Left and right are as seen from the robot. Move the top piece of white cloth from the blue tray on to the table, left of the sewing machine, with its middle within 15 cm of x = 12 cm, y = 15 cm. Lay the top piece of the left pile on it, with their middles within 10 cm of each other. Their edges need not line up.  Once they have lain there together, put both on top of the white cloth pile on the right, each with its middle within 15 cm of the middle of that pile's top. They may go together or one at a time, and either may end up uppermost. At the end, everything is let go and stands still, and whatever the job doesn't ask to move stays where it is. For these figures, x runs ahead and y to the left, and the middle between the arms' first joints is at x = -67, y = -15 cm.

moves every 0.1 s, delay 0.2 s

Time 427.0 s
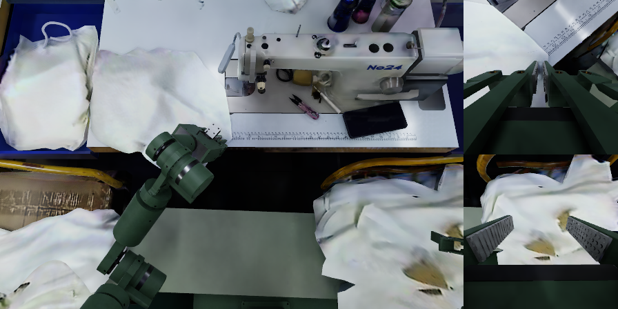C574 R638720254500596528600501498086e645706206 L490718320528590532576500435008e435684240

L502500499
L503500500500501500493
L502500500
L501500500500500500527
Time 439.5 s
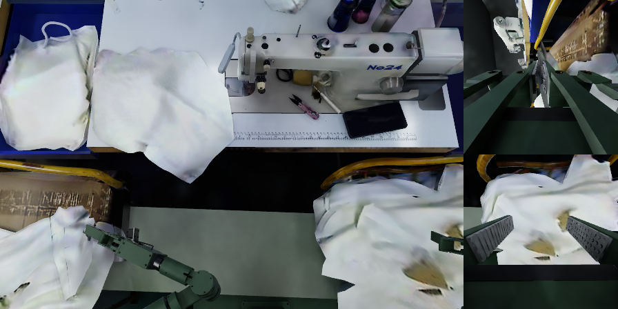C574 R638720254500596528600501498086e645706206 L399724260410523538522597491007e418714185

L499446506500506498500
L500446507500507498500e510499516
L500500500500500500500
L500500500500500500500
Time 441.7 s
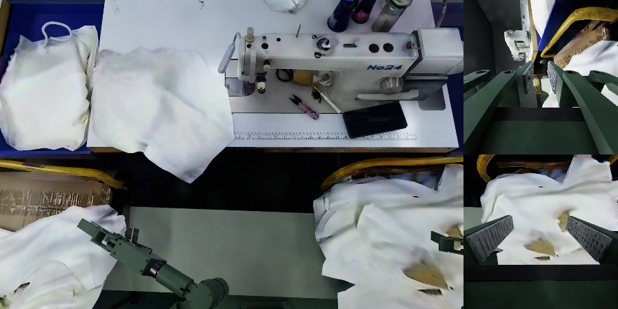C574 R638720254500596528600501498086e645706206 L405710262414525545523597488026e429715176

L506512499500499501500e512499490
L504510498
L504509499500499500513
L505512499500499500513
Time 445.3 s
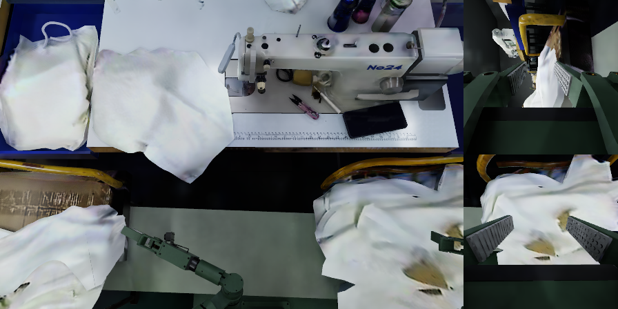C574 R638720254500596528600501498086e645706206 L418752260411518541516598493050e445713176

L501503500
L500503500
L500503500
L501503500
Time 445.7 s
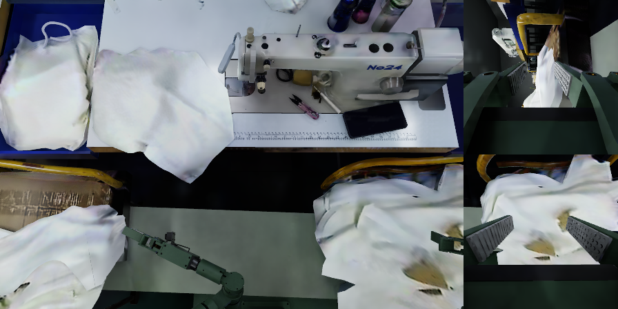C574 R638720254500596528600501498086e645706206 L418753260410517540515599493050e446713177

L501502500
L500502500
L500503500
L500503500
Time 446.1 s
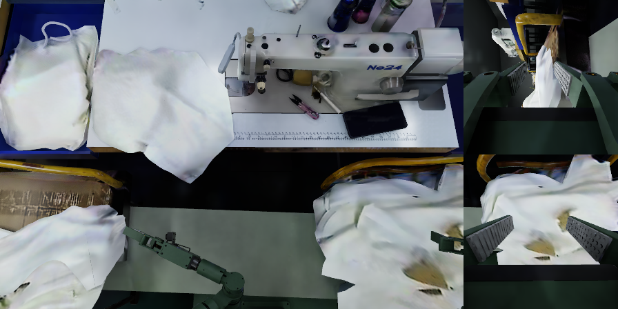C574 R638720254500596528600501498086e645706206 L419754260410517540515599493050e447713178

L500502500
L500502500501500501500
L501502500
L501502500
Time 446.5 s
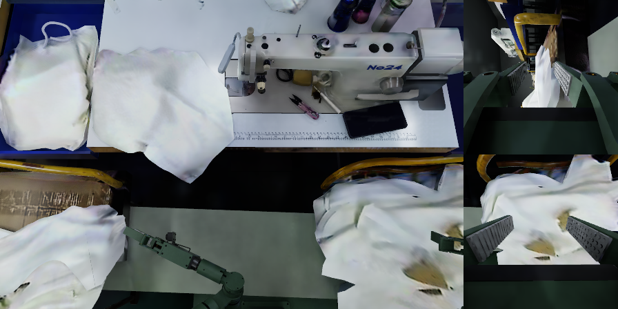C574 R638720254500596528600501498086e645706206 L419756260410516541515599494050e447713178

L500502500
hold
hold
hold
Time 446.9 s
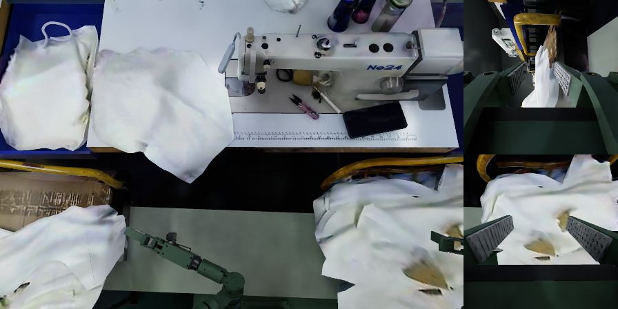C574 R638720254500596528600501498086e645706206 L419756260410516541514599494050e447713179

hold
L495501502500500501510
L489502504501500502510
L487501505501500502507
L491500504
L491501504500500501507
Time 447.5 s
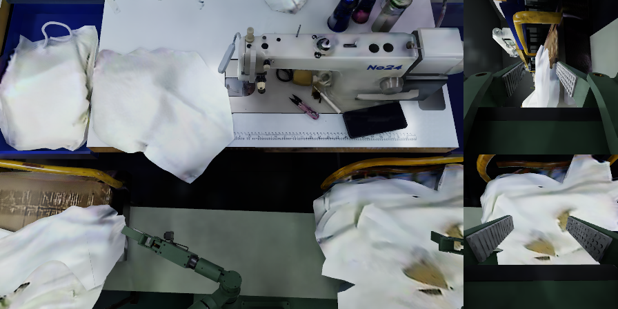C574 R638720254500596528600501498086e645706206 L416757261410514541513599495058e446713180

L489501505500500501507
L488501505501500501505
L490501504
L491500503
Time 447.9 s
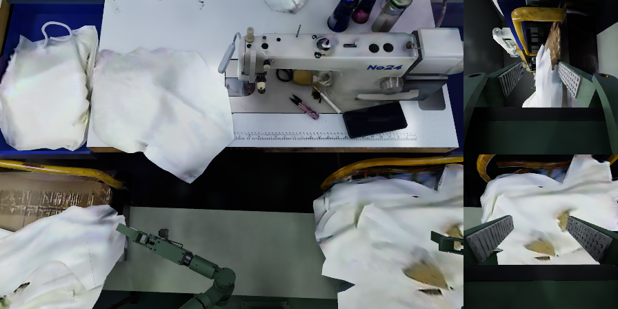C574 R638720254500596528600501498086e645706206 L412757263410512541511599495063e444713181

L492500503
L493500503
L493500503500500501500
L494500502
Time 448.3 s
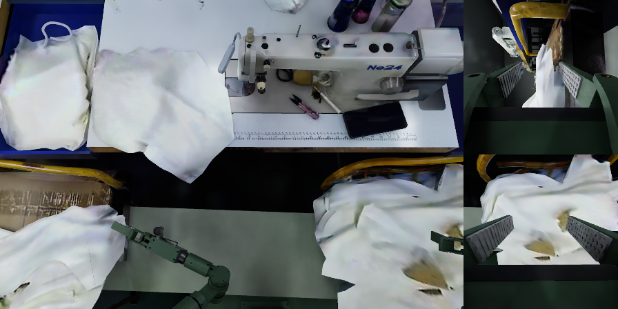C574 R638720254500596528600501498086e645706206 L408757264409512541511599496064e441714181

L495500502
L495500502
L495500502
L496500502
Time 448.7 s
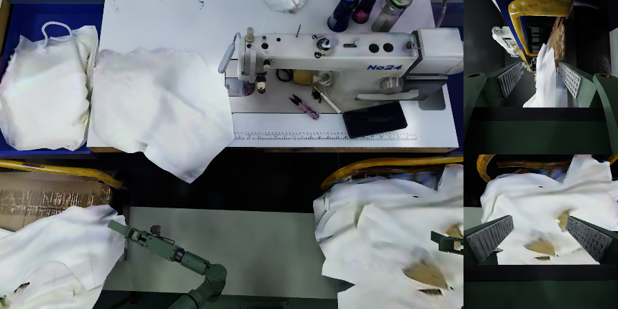C574 R638720254500596528600501498086e645706206 L405758265409511541510599496064e440714182

L497500502
L497500501
L497500501
L497500501
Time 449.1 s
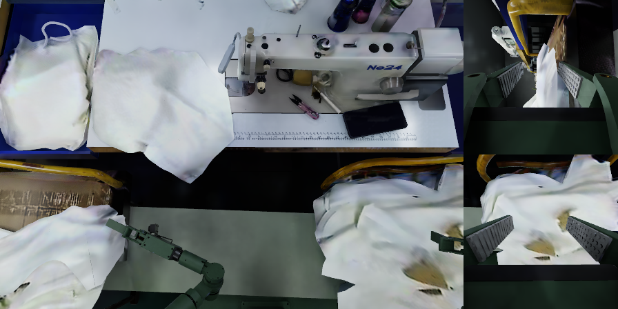C574 R638720254500596528600501498086e645706206 L404757266409511541510599496064e439714182

L497500501
L497500501
L498500501
L498500501
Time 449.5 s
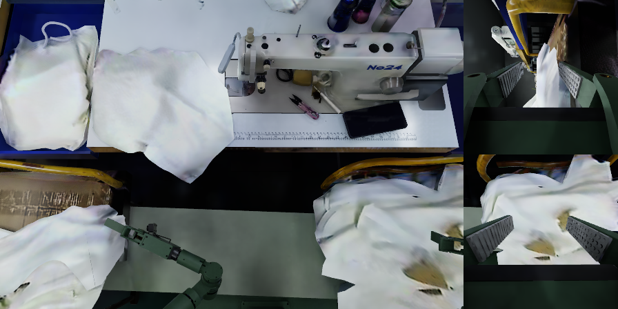C574 R638720254500596528600501498086e645706206 L403758267409511541510599496064e438714182

L498500501
L498500501
L497500501
L497500501
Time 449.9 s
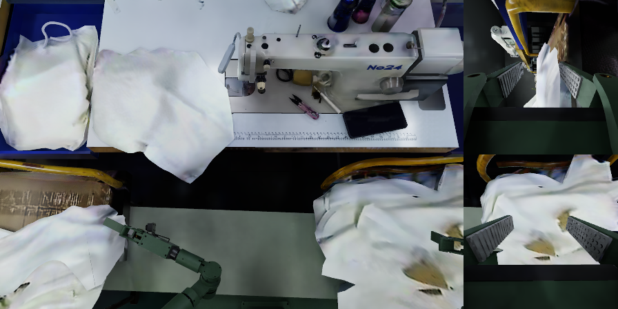C574 R638720254500596528600501498086e645706206 L402758267409511541510599496064e437714182

L498500500
L498500500
hold
L499500500500500501460
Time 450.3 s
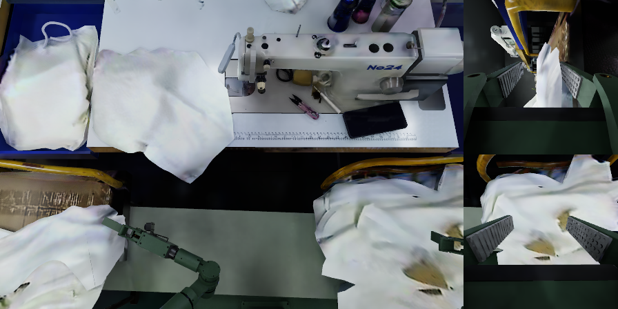C574 R638720254500596528600501498086e645706206 L401758267409511541510599496064e437714182

L500500500500500501460
L500500501500500500460
L500500500500500500468
L500500500500500500487
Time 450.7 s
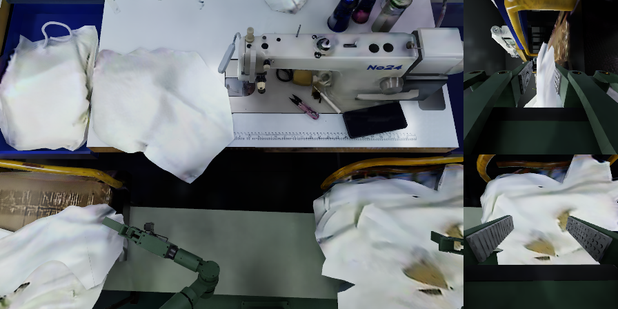C574 R638720254500596528600501498086e645706206 L401758267409510541510599496014e437714182

L500500500500500500493
L500500500500500500493
L500500500500500500493
hold
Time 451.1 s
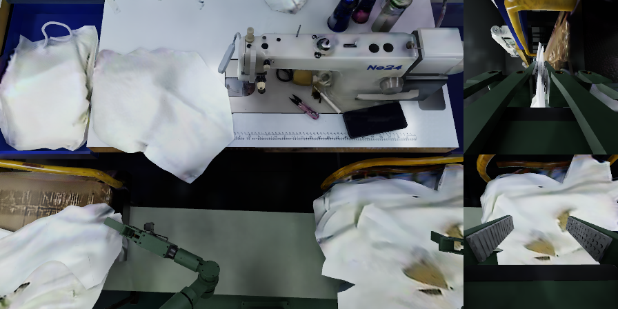C574 R638720254500596528600501498086e645706206 L401758267409510541510599496009e436714181

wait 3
L498485498499500498493
L495470495498500497493
L494463493499500496493
L495459494499501496493
L496457495498501496493
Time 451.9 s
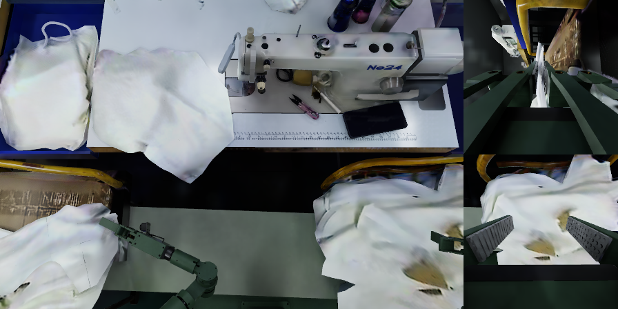C574 R638720254500596528600501498086e645706206 L399746266410515541514599494009e432715176

L496455496498501496493
L497454497499502497493
L498454498499503497493
L499453500499504497493
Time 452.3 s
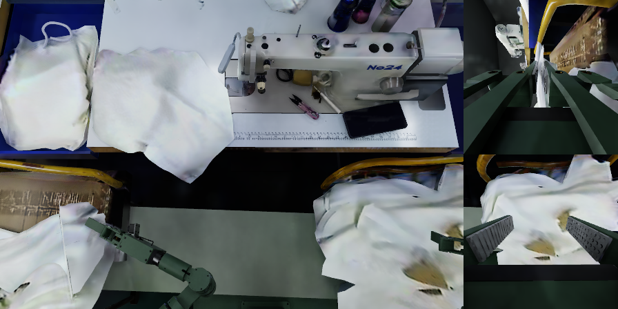C574 R638720254500596528600501498086e645706206 L398729265411520542518598491009e428715172

L500451501499504497493
L502450502499504497493
L503449503499505497493
L503449505500506497493
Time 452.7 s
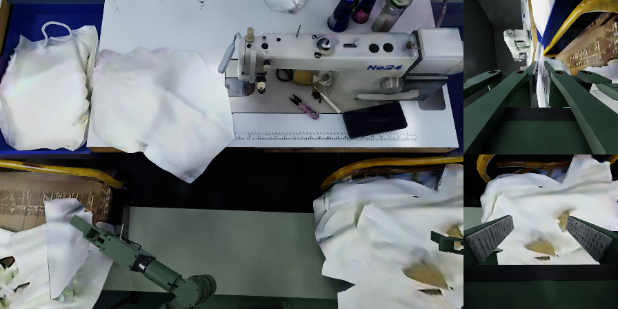C574 R638720254500596528600501498086e645706206 L397708264415525546521597488009e427715174

L503450506500506497493
L504450508500506498493
L505449511501507499493
L507450515501508499493e534490534
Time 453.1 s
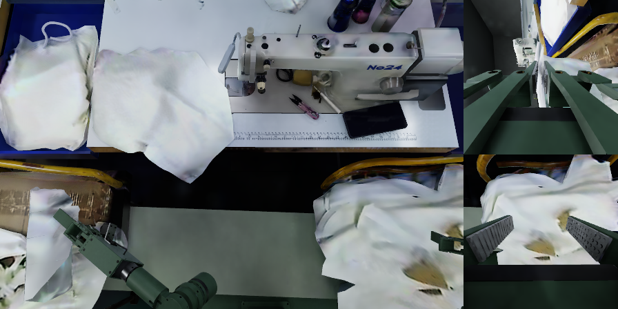C574 R638720254500596528600501498086e645706206 L399686267420528553523596484009e433715184

L508451517502508500493e538486534
L508454519502509500493
L509454523502510501493
L510454526503511502493
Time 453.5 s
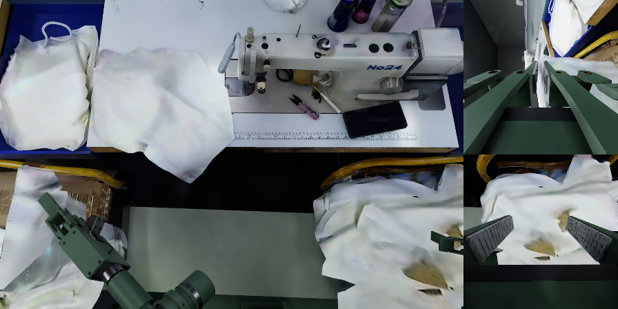C574 R638720254500596528600501498086e645706206 L402663274429528564520596481009e447708202

L510456528504511502493
L511457528504511502493
L511457528504511502493
L510460526503510502493
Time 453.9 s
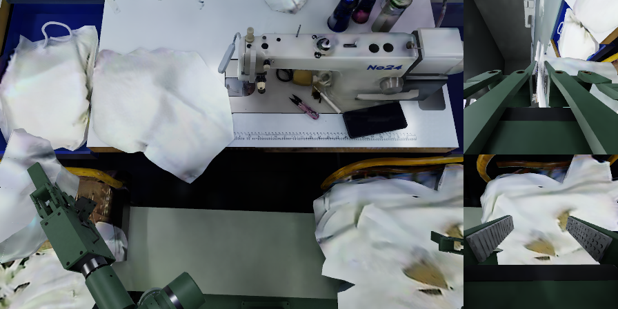C574 R638720254500596528600501498086e645706206 L407644286440522577514598483009e455698218

L509464524503509502493
L505480513502505501493e496486518
L501495502e493496509
L499498500
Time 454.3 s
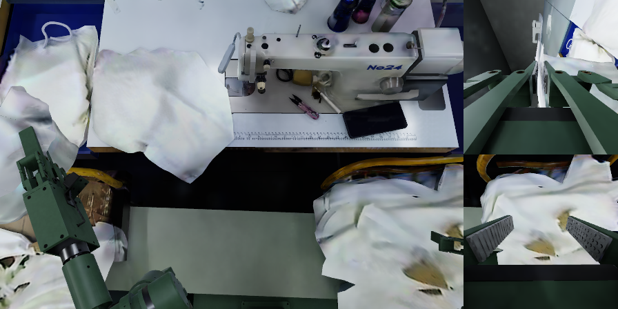C574 R638720254500596528600501498086e645706206 L411631295449518584509598485009e459689228

hold
hold
hold
hold
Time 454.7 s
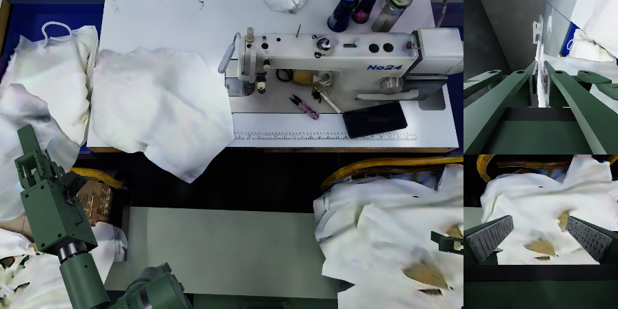C574 R638720254500596528600501498086e645706206 L410630295449518584509598485009e457688229

hold
L501499502e499500500
L504495506500501503493e498500501
L507491512499503506493e496499503
L510488519498504509493e494497506
L513485525498505511493e492497507
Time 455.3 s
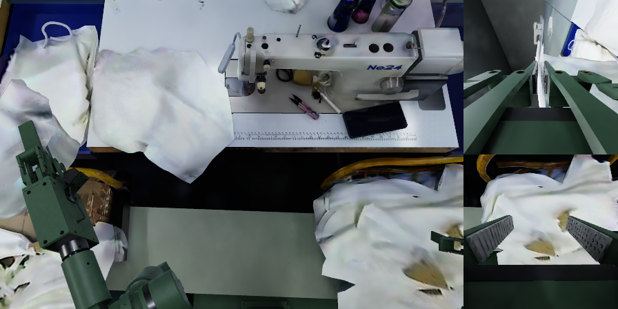C574 R638720254500596528600501498086e645706206 L412629297450516585506599484009e457688230

L516485531497506512493e490496509
L519486536496507513493e489494511
L521488541495508514493e487493511
L521493546494508514493e486492512
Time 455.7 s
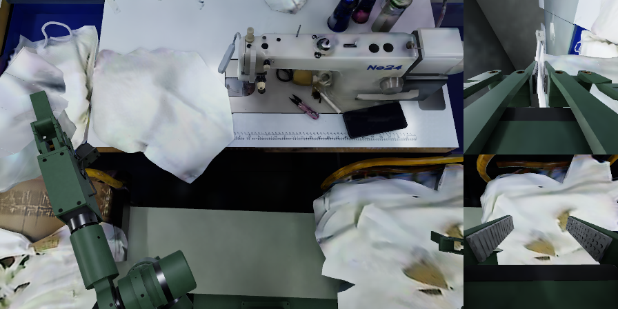C574 R638720254500596528600501498086e645706206 L420622312456511589484597480009e452686234

L520498550493509514493e485491512
L519504552492511513493e484490513
L517509553491511511493e483488513
L514514554490511509493e483486514
